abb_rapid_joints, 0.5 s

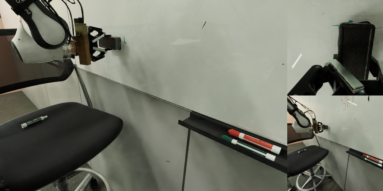R joints 53 30 -28 -115 -133 126 75, 729 224 227, 99 -16 2, 2 0 -100, 50. Camera 169 -377 305, 75 55 -38, 59 -81 0
MoveAbsJ [53.4,30.2,-28.4,-114.8,-133.0,125.7,75.2], vmax, fine, tool0;
g_MoveTo 50.0;

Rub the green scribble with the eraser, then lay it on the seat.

MoveAbsJ [52.5,31.2,-28.3,-113.5,-132.8,126.4,74.6], vmax, fine, tool0;
g_MoveTo 9.9;
